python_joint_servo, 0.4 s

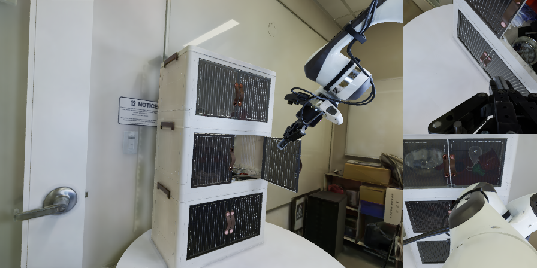R joints 8 -6 -25 -134 47 141 77, 563 -96 489, 45 39 -80, 76 -64 11, 0. Camera 143 555 536, 82 -57 -3, -57 -82 6
arm.servo_j([0.133, -0.107, -0.438, -2.340, 0.813, 2.456, 1.344])
arm.gripper.move(0.000)

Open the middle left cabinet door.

arm.servo_j([0.189, -0.020, -0.406, -2.319, 0.991, 2.609, 1.192])
